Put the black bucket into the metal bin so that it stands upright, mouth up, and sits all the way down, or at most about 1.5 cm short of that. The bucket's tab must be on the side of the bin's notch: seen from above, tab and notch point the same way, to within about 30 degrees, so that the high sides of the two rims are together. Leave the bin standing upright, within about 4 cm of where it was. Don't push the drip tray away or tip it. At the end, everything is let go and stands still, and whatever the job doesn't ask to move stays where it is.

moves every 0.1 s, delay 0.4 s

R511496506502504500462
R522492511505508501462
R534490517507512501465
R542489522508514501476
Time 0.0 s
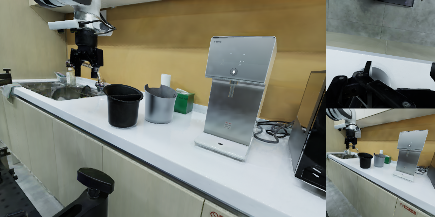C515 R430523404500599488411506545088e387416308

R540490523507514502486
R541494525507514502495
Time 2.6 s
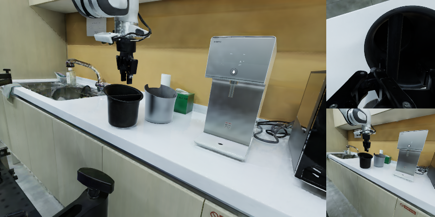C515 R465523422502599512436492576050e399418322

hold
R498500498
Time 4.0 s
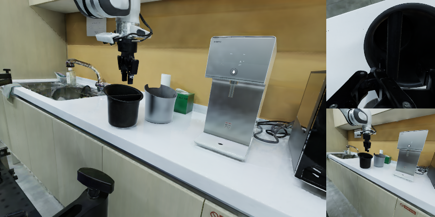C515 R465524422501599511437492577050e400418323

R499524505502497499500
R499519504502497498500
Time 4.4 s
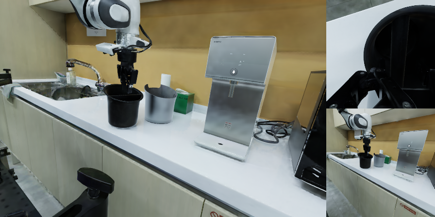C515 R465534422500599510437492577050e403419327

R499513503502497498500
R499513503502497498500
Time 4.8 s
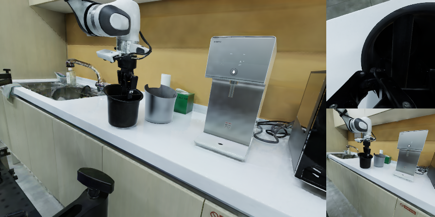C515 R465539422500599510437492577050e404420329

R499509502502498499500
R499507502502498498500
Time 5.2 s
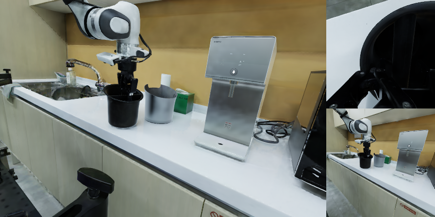C515 R465541423500599510437492577050e405421330

R498504502502498498460
R498504501502498498460
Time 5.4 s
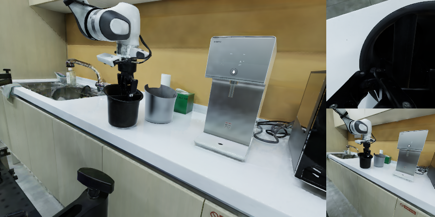C515 R465542423499599510437492577050e405421331

R498504501501498499463
R498503500501498499473
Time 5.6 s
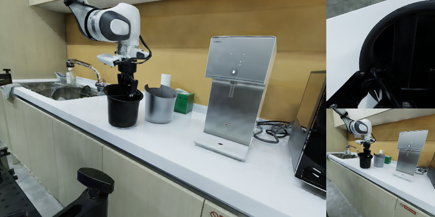C515 R465542423500599510437492577049e406421331

R498503499501498500473
R498503499500499500473
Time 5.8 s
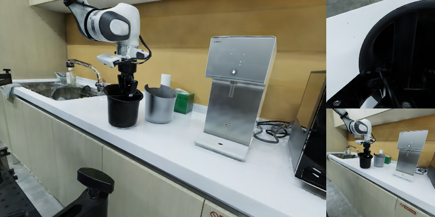C515 R465543423500599511437492577032e406421331

R498503498
R498503498
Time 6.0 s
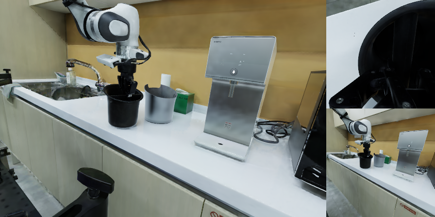C515 R465543423501599512436491576028e405421331

R498503498
R498503498
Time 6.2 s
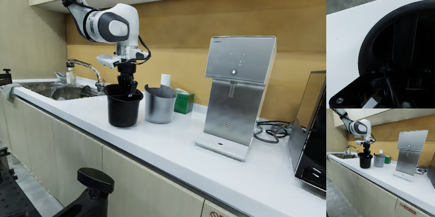C515 R465543424501599512435491576028e405421331

R498503498
R498503498
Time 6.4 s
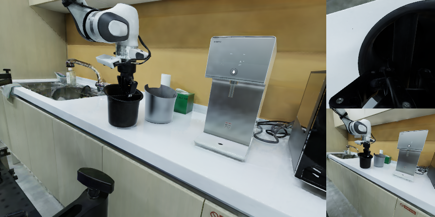C515 R465543424501599512435491576028e405421331

R498503498
R498503498
R498503498
R498503498
R498503498
R498503498
R498503498
R498503498
R498503498
R498503498
R498503498
R498487498
R498471497
R498446497500502501490
R499422497500503500490
R501428498500503500490
R504420498500505499490
R507417497500506499490
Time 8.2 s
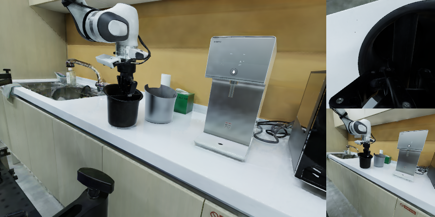C515 R465542423501599512435491575028e405421330

R513411499499506499490
R514429499499506499490
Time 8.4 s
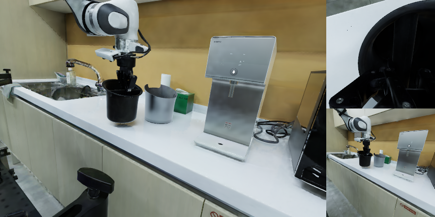C515 R464535423500599512435491575028e403420327

R518427500498506499490
R526428503498506499490
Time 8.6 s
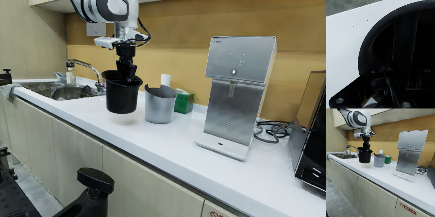C515 R464525424500599513435490576028e400418323

R535422508497507499490
R532437507498506498490
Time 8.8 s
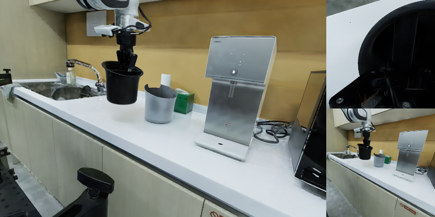C515 R464515424500599514436489576028e398418321

R539454512497506498490
R544469517496506498490
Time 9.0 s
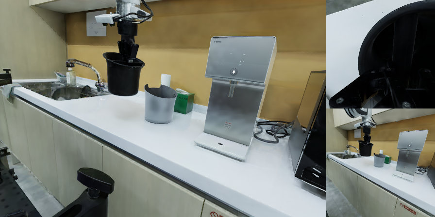C515 R465506425500599514437489577028e397417319

R550476521496506499490
R544481518496506499490
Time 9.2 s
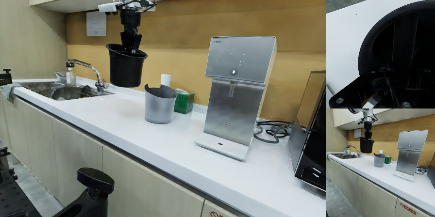C515 R468497426500599515438488578028e398417320

R545487519496506499490
R546491521497505498490
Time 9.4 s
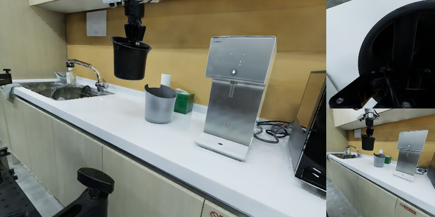C515 R471491428500599516439488578028e399418321

R549494524497506498490
R542493519497505498490
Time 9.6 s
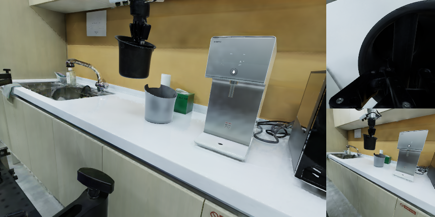C515 R476489431500599515440488579028e403419325

R542495519497505498490
R540495518497505498490
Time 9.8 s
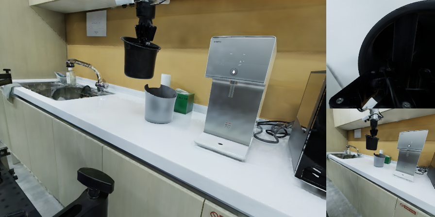C515 R481490434500599515441488580028e406421330

R539493517497506498490
R536492515497506498490
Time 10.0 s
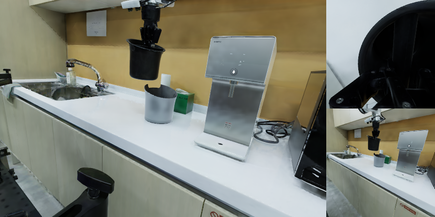C515 R486492438501599515442488580028e410423334

R530490510497505498490
R527489507497505498490
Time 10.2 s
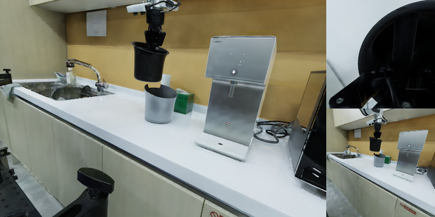C515 R490494441501599515442488581028e414426338

R524487505497505498490
R523486503498505498490
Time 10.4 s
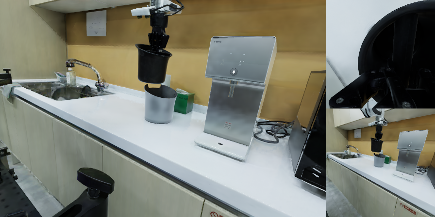C515 R493495445501599515443489581028e417429342

R522486502498505498490
R521486501498505498490
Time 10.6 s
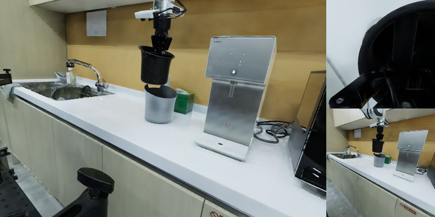C515 R496497447501599514443489582028e419431345

R520486500497505499490
R519486500497505499490
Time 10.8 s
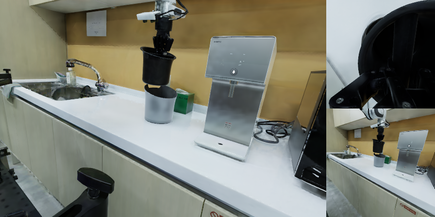C515 R498497449501599514444489582028e421433347

R518486500498505498490
R516485498498505498490
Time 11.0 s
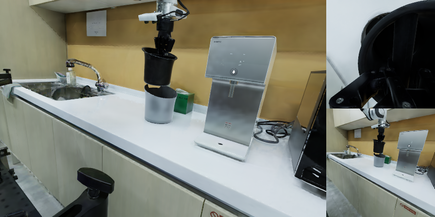C515 R500498450501599514444489582028e422434348

R514485496498505498490
R512484494498505498490
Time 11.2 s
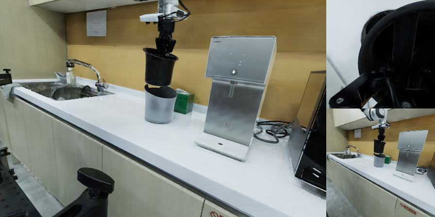C515 R501498451501599514444489582028e423436349

R511483493498504498490
R511483493498504498490
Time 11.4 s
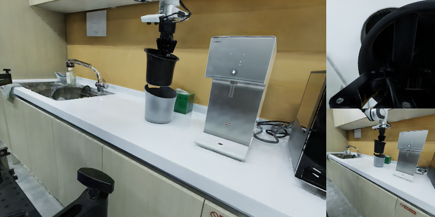C515 R502498452501599514444489582028e424437350

R511483493498504498490
R510485494498504498490
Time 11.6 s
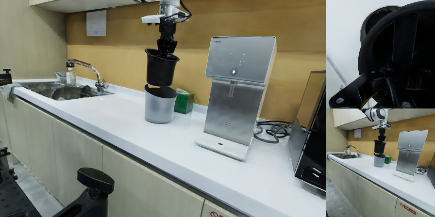C515 R502499452501599514445489582028e425437351

R508488497499503499490
R504493500
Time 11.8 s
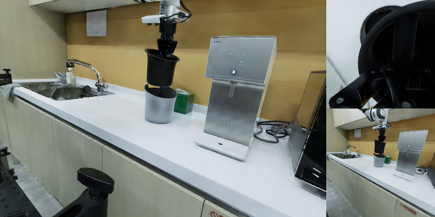C515 R502498452501599514445489583028e425438351

R502498501
hold
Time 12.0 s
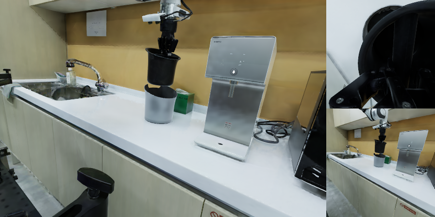C515 R503497451502599513446490584028e425438351

R499502501
hold
